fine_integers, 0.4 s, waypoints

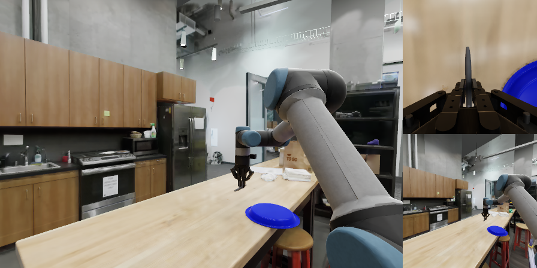R 609 -462 86, 0 0 -100, -100 1 0, 9. Camera 162 468 386, 61 -79 -4, -79 -61 2
60856,-46180,8601,22112,-22260,-32,948

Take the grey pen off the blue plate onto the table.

61902,-46175,3035,22104,-22270,-71,20
